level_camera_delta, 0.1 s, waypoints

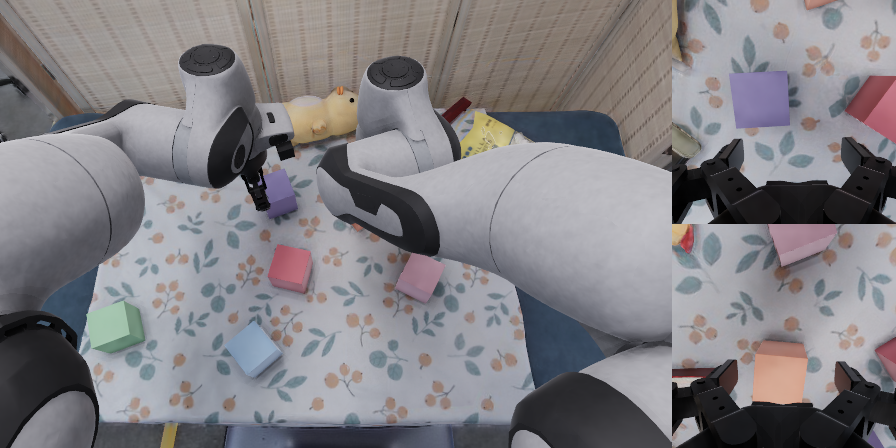R 61 725 382, -1 100 0, -76 -1 -65, 85. L -167 724 409, 1 100 0, 33 0 -94, 85. Camera 871, -2 91 41, 100 2 0

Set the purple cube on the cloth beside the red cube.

R491515522500505499500 L504517523500497501500
